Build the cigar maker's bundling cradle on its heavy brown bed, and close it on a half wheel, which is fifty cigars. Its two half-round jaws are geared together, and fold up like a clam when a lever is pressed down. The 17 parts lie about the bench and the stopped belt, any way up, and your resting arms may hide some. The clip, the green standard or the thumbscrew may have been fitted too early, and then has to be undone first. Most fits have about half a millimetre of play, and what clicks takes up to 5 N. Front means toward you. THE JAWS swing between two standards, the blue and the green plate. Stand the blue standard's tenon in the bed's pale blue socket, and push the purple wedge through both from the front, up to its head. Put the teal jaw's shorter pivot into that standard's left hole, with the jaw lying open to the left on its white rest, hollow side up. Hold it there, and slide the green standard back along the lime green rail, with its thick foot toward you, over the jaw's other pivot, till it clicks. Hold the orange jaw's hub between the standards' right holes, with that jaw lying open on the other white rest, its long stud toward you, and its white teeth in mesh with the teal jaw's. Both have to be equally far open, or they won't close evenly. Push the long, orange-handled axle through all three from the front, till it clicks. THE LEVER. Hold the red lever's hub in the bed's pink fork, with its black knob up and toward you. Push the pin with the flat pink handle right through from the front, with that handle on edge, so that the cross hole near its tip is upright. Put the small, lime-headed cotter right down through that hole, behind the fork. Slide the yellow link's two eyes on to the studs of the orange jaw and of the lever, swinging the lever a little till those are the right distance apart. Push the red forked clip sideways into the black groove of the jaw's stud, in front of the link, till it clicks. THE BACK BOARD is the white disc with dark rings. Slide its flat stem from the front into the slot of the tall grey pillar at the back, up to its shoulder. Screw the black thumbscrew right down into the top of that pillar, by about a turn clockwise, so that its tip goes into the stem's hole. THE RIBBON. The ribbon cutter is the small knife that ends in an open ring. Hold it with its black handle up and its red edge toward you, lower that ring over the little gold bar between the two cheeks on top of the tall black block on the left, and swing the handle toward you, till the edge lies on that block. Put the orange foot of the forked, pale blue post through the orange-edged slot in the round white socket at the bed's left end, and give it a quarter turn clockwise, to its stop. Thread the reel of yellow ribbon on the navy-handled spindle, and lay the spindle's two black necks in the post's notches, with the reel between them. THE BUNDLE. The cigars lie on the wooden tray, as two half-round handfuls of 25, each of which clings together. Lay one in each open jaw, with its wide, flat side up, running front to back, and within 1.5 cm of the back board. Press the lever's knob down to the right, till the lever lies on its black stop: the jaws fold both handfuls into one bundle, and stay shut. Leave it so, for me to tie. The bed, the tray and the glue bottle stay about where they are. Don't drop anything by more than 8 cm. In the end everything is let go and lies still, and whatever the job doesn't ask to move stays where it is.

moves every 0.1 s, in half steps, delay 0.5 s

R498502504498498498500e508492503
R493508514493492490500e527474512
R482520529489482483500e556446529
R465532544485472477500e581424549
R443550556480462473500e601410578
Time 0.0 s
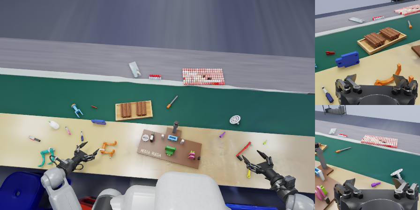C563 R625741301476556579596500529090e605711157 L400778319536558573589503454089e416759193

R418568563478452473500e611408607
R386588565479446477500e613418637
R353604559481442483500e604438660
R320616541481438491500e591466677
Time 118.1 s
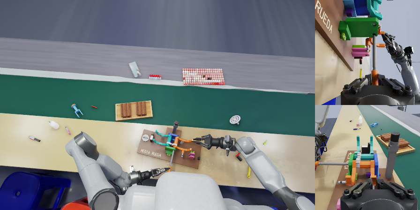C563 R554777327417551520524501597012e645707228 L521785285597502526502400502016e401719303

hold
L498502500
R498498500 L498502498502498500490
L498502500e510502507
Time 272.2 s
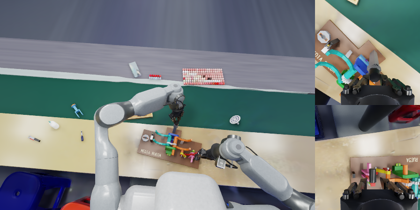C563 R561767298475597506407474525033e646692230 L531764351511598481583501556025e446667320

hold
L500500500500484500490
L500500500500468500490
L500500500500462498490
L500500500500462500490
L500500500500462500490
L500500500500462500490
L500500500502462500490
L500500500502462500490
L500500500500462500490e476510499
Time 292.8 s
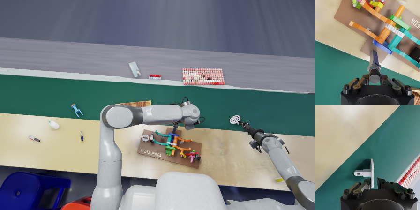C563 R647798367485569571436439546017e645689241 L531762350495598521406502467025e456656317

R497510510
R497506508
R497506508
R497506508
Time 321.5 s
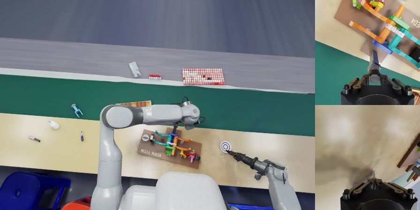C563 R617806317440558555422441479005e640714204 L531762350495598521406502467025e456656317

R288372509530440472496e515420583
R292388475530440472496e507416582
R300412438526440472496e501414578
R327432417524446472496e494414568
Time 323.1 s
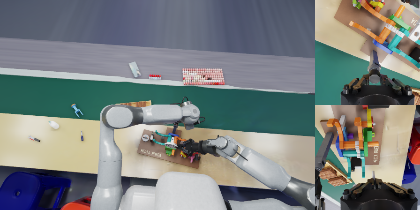C563 R525756310432571518473499404005e643675240 L531762350495598521406502467025e456656317

R527574575e477474578
R529602584e468478604
R522606571498500496496e464490604
R511580541e473500576
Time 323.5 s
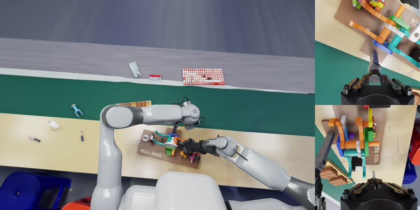C563 R525756311432571519474500404005e643674242 L531762350495598521406502467025e456656317

R503542514e486502537
R500514502
hold
hold
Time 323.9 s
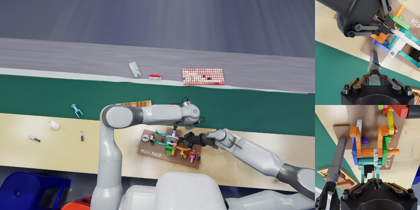C563 R529769325431570520472500404005e639671254 L531762350495598521406502467025e456656317

hold
R502500506
R505498512
R507498514
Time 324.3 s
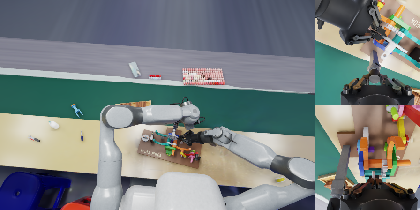C563 R530776328432571519473500404005e636671262 L531762350495598521406502467025e456656317

R507500512
R505500510
R502500508
R500498506
R500498502498498500496
R500498502
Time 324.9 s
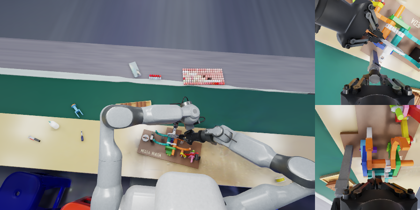C563 R531776331432571519473500404005e636670263 L531762350495598521406502467025e456656317

R500500506
R500500506
R500500504
R500498504
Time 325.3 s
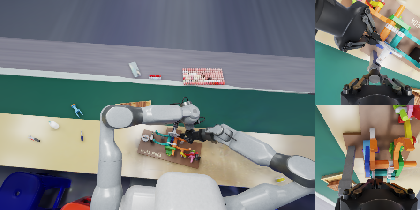C563 R532776332432571519473500404005e636670264 L531762350495598521406502467025e456656317

R498498504
R498498504
R500500504
R500500506
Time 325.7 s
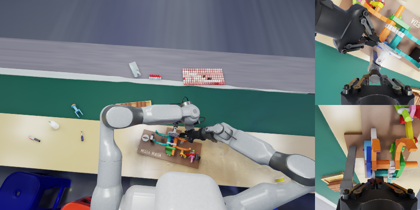C563 R532776333433572518474500403005e635670265 L531762350495598521406502467025e456656317

R500498506
R500498508
R500498508
R500498506
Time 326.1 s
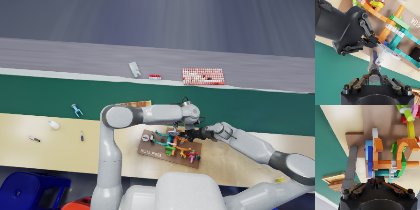C563 R532776334432572518474500403005e635670265 L531762350495598521406502467025e456656317

hold
hold
hold
R500500502
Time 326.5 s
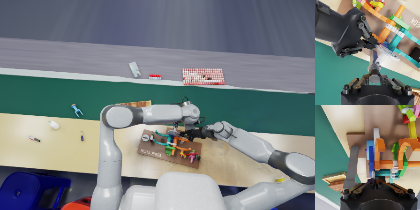C563 R533776335432572518474500403005e634670266 L531762350495598521406502467025e456656317

R500500504
R502500508
R503500512
R503500510
R503500510
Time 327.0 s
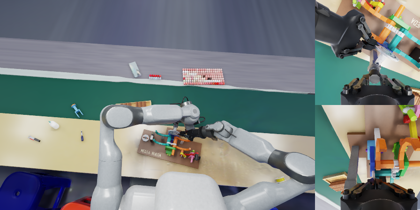C563 R533776336432571518474500403005e634670266 L531762350495598521406502467025e456656317

R503500510
R503500512
R503500510
R502500508
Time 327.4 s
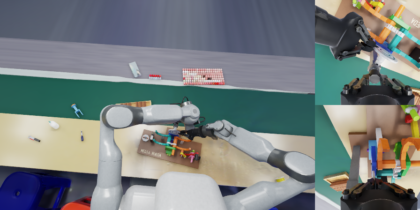C563 R533776337432571518474499403005e634670267 L531762350495598521406502467025e456656317

R502500508
R503500510
R500500508
R500500504
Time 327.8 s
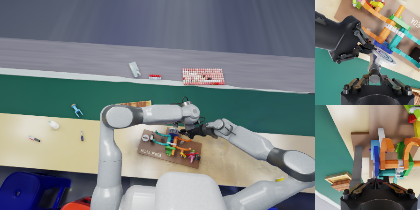C563 R533776339432571518474499403005e633669268 L531762350495598521406502467025e456656317

hold
hold
hold
hold
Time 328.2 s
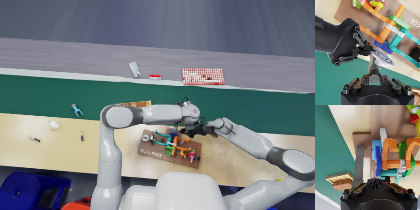C563 R534776340432571517474499403005e633669269 L531762350495598521406502467025e456656317

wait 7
R500498504502502500516
R500498504502502500516
R502500502500500500513
R502500496
hold
R498500496
R498502496
R500502496
